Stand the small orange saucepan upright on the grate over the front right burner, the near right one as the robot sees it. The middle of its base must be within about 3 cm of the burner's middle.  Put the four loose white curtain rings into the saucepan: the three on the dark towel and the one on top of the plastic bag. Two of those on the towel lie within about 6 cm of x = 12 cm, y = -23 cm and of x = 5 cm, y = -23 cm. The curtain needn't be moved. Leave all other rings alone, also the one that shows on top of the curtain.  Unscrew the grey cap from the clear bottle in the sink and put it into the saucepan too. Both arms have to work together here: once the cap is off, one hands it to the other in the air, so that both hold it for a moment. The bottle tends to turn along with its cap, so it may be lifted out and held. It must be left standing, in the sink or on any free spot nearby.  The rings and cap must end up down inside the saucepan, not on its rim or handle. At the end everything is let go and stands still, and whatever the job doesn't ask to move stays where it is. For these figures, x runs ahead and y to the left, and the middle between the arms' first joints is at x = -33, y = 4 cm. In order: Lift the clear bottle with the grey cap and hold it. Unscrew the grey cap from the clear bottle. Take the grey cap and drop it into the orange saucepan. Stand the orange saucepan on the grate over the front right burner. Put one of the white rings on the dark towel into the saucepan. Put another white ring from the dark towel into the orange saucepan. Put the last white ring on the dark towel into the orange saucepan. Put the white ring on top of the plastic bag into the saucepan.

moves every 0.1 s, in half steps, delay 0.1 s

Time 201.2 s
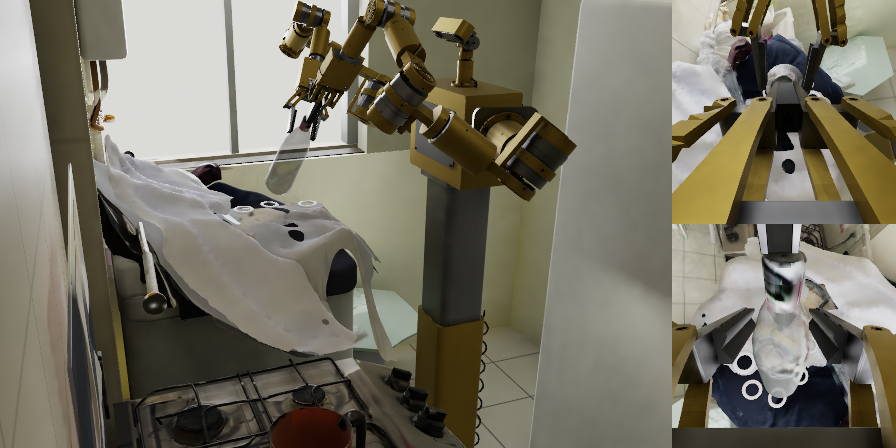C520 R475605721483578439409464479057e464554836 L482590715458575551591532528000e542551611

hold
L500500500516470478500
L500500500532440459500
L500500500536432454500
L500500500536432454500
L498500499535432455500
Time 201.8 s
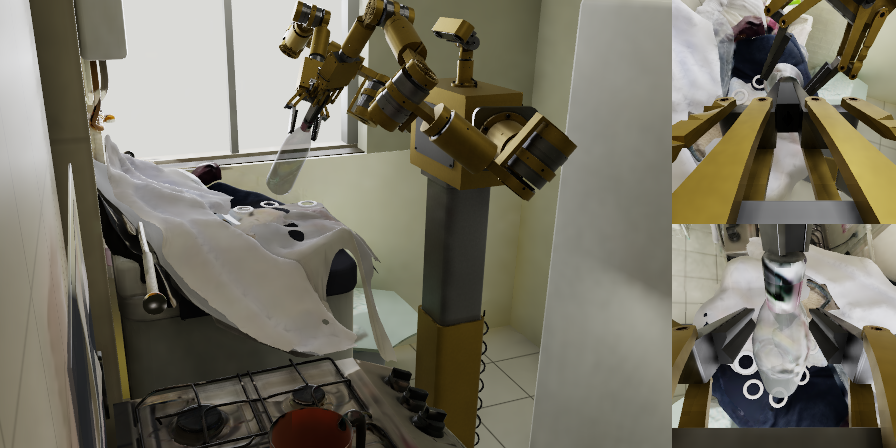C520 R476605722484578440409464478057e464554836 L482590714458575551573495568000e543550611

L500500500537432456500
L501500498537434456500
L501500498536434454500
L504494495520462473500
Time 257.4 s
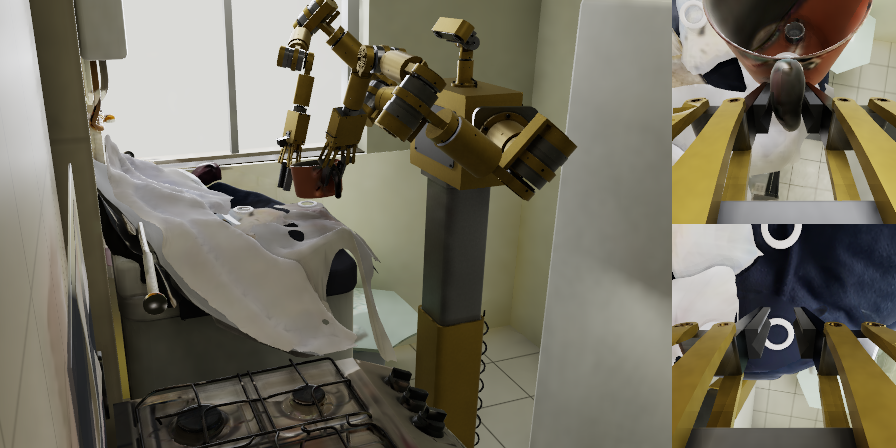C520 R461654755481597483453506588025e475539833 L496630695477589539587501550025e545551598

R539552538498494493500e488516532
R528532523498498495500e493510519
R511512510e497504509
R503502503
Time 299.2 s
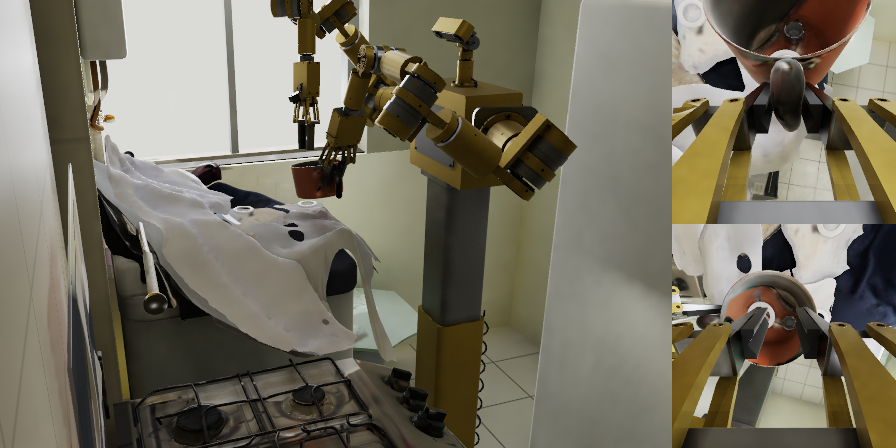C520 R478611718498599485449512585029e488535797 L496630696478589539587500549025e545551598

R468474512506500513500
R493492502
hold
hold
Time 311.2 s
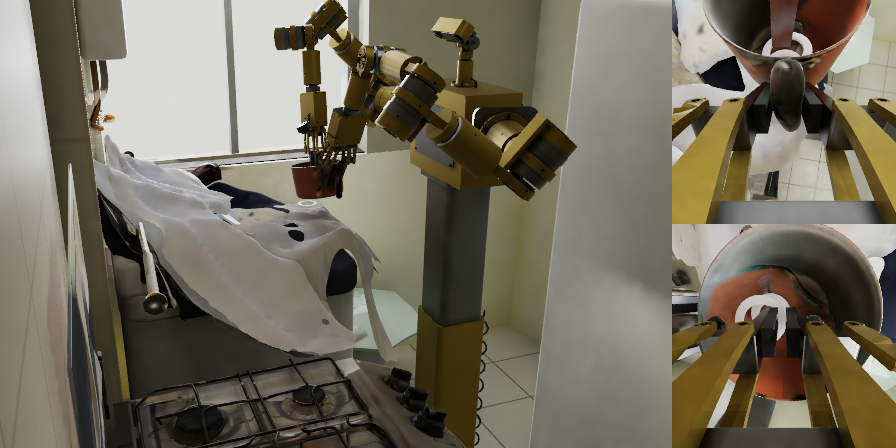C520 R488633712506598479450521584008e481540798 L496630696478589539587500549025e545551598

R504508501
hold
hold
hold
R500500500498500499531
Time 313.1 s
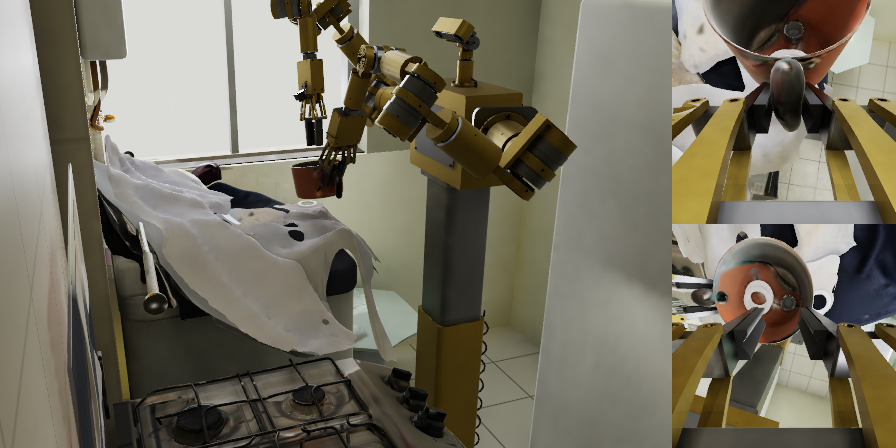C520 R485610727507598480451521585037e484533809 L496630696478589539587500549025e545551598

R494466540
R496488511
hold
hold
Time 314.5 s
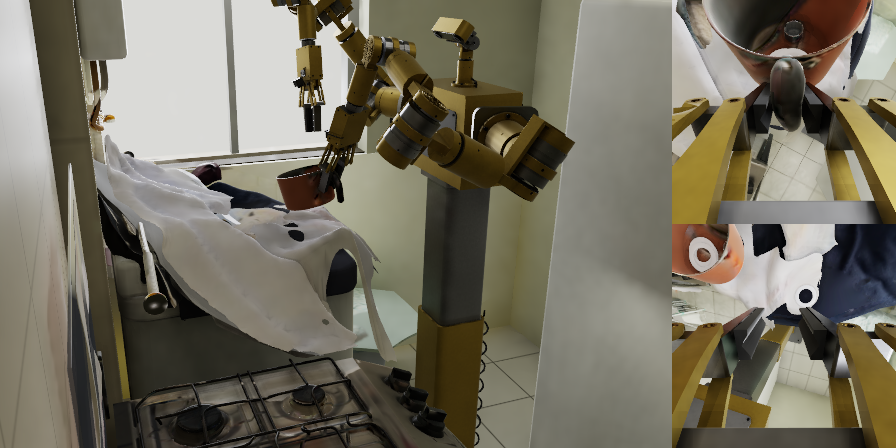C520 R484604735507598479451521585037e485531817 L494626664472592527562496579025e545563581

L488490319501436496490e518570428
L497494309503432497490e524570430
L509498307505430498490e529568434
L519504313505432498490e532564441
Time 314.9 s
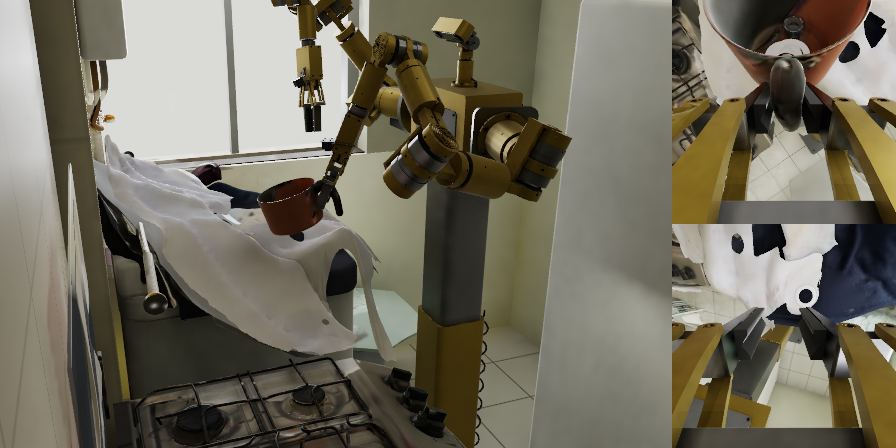C520 R484604735507598479451521585037e485531817 L492623624465593512517494598025e548577567

L530508326503434497490e533556450
L537510345503440499490e532548459
L540510374503450499490e529542466
L534510408503464499490e522530476
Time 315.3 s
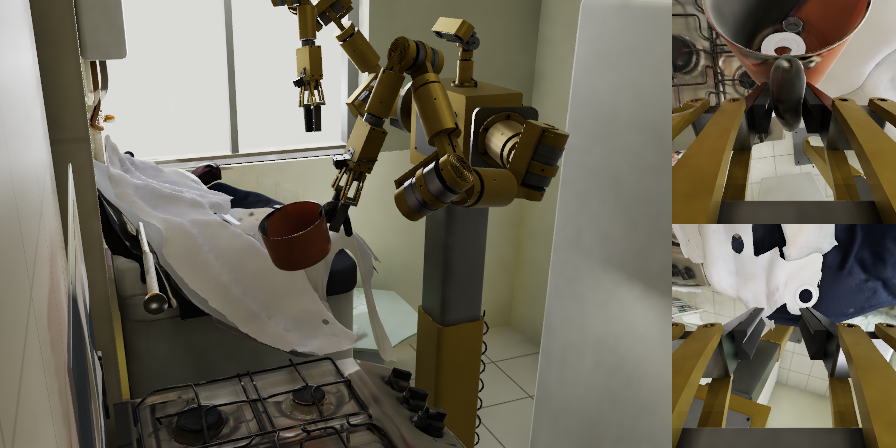C520 R484604734507598479451521585037e485531817 L499624589464593496470492595025e554587558

L521506448503478499490e514518486
L509502480502492501490e507508494
L501500496
hold
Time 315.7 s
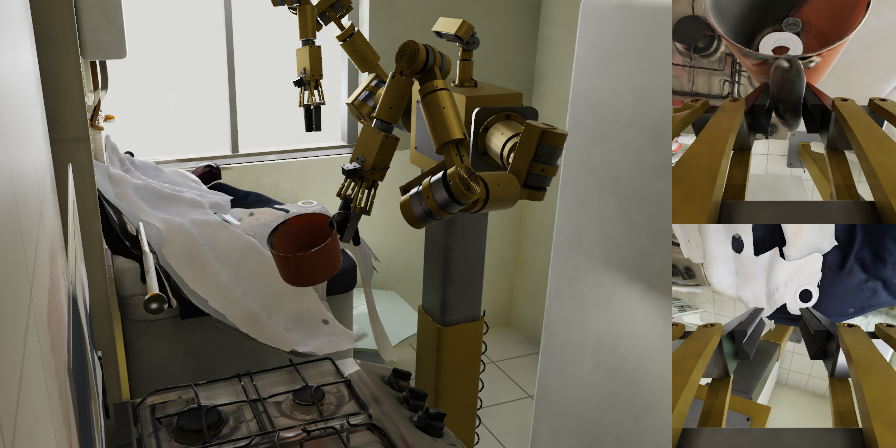C520 R484604735507598479451521585037e485531817 L503625580465593493457491590025e557591555

hold
hold
L498510495498496499490e497504501
L487536484494484498490e494518504
L477572470489470496490e488534509
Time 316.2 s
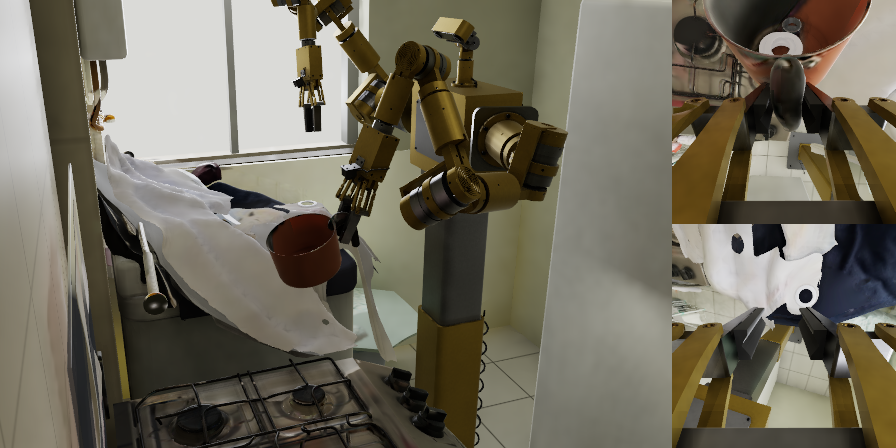C520 R484604735507598479451521585037e485531817 L502627578465593491454491588025e557593555

L474604461483460494490e487550512
L473626456480456497490e486564514
L478640460476458502490e489578517
L488648470473466505490e495586519
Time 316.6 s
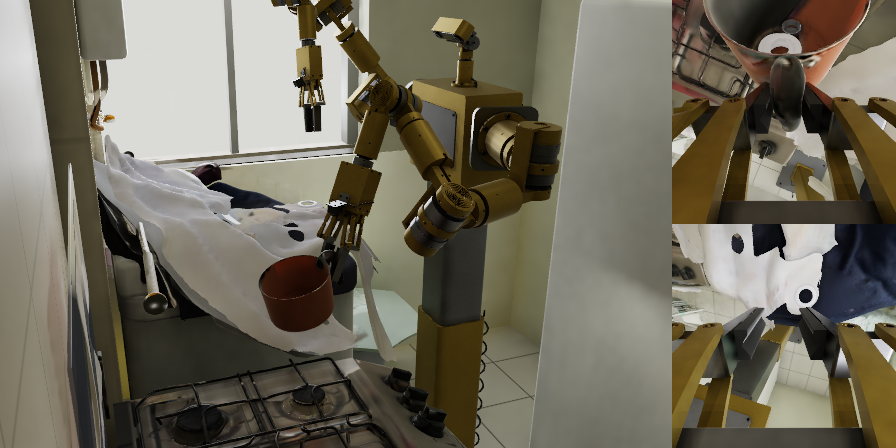C520 R484604735507598479451521585037e485531817 L496647570470591470429500570025e555603557

L495650485474476507490e501588522
L503644503479484510490e507588522
L512632519485492512490e512582519
L517614530490498509490e515570516
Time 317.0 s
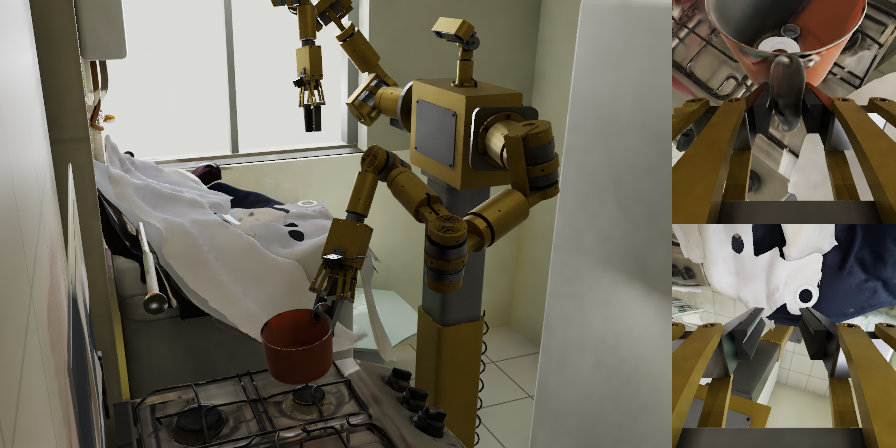C520 R484604735507598479451521585037e485531817 L493675568470581450417503555025e555619561

L519588530495500507490e514552514
L515554523e510532508
L507522509e505514504
L503506503
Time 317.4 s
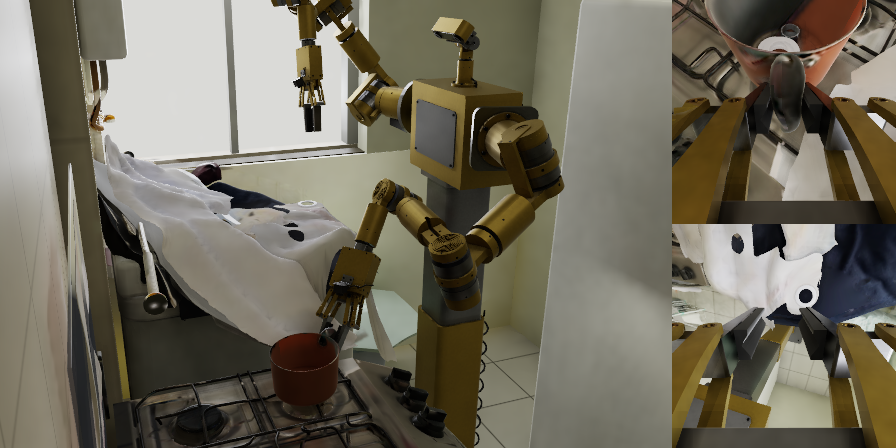C520 R484604735507598479451521585037e485531817 L496690573466578448416500555024e557629564

hold
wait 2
L500500500500500500525
L500500500500500500525
L500500500500500500522
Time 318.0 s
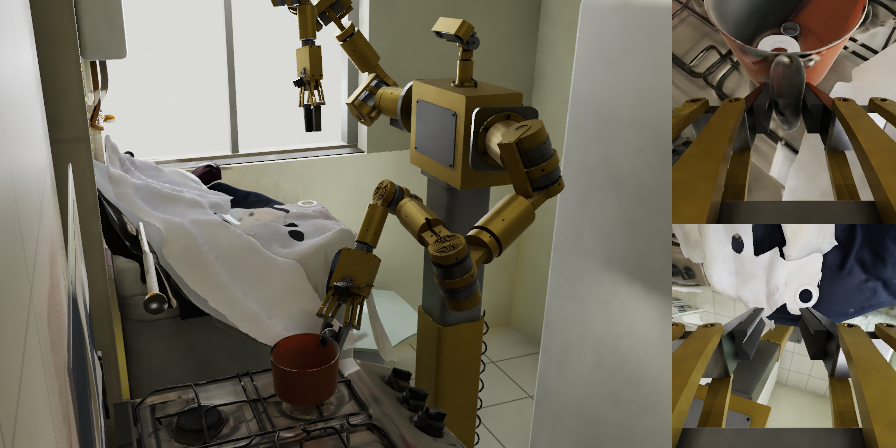C520 R484604735507598479451521585037e485531817 L496691573466578448416500555034e557629564

L500500500500500500506
hold
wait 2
L504466506
L510432514
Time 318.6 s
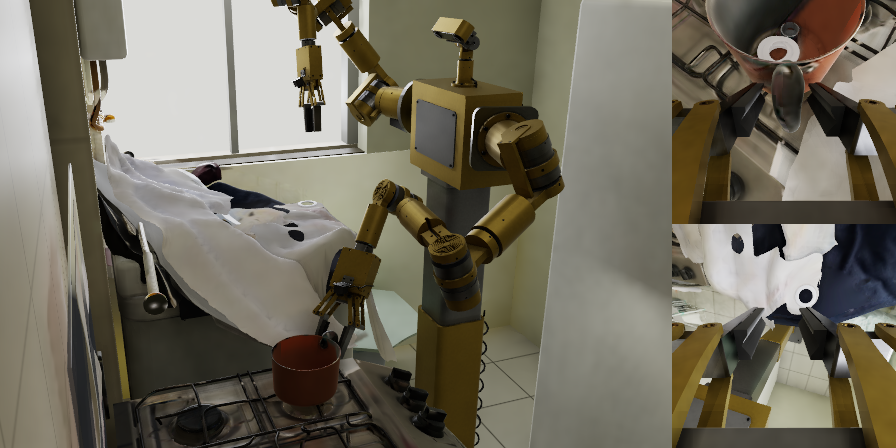C520 R484604734507598479451521585037e485531817 L496689573466578448416500554047e556629564

L502404518
L499390515
L495394509
L492406505
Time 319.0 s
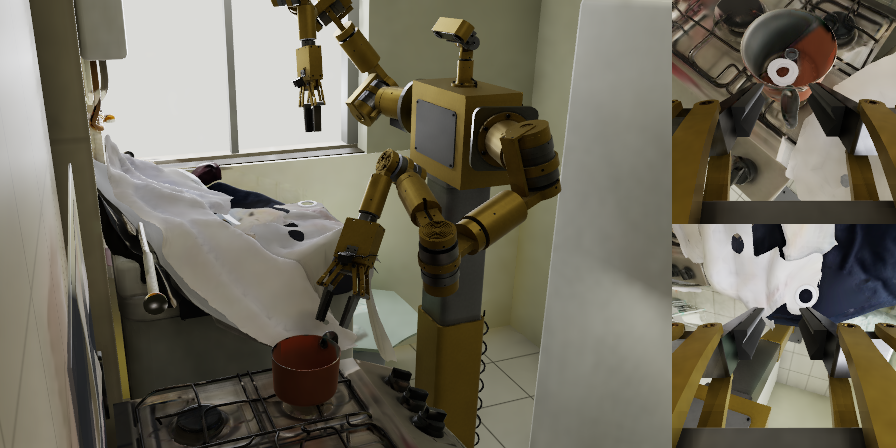C520 R484604735507598479451521585037e485531817 L498671575467578447416501554047e551622567

L492446504
L493480502
L498498499
hold
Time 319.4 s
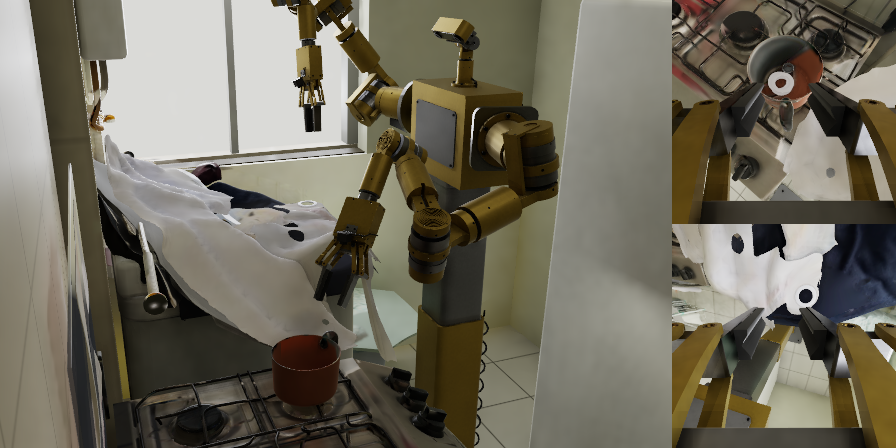C520 R484604734507598479451521585037e485531817 L497662575466578447416500555047e547617568

hold
hold
hold
hold
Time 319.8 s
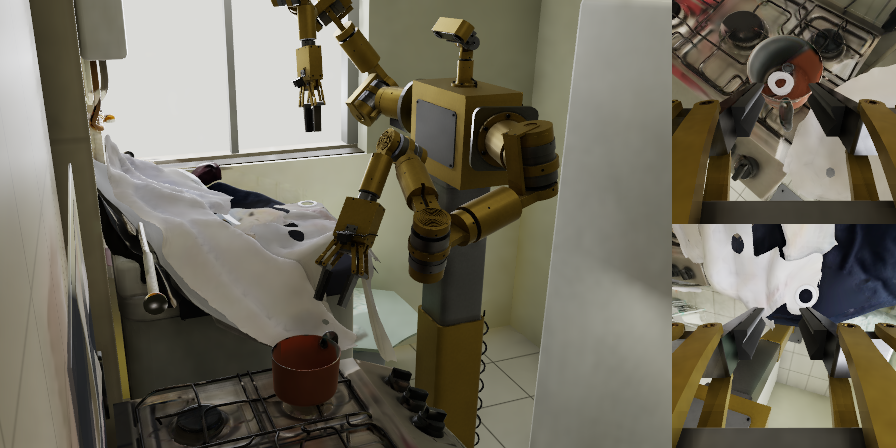C520 R484604734507598479451521585037e485531817 L497662575466578448416500555047e547617568

hold
hold
hold
hold
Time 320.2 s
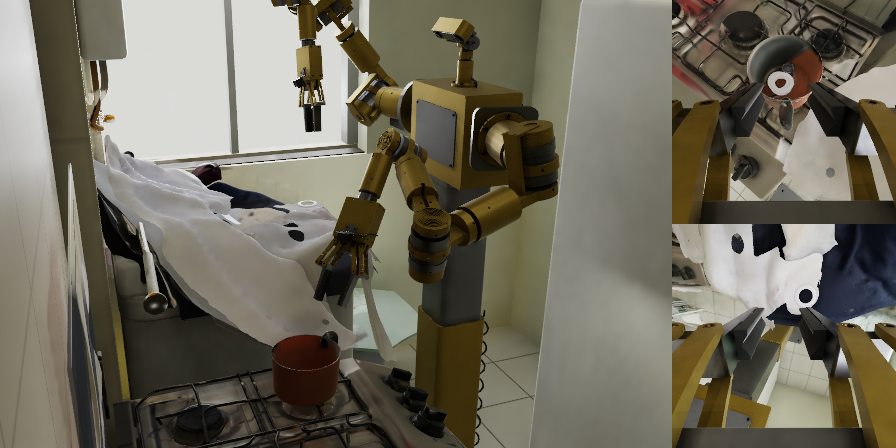C520 R484604734507598479451521585037e485531817 L497662575466578448416500555047e547617568

hold
hold
hold
hold
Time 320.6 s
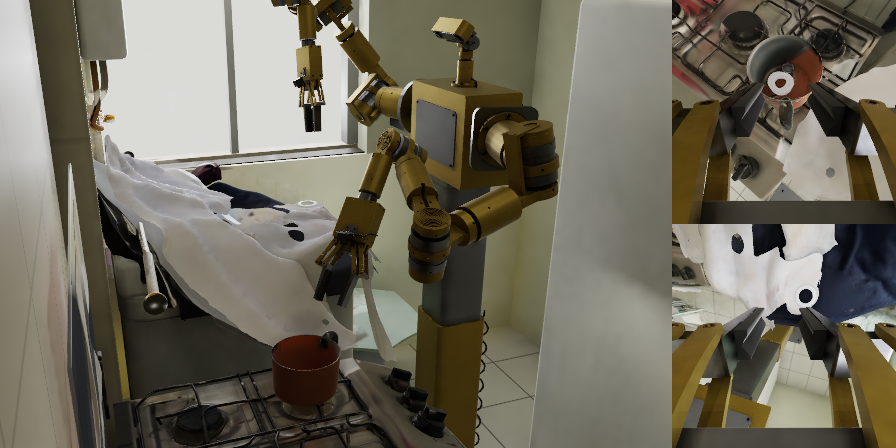C520 R484604734507598479451521585037e485531817 L497662575466578448416500555047e547617568

done
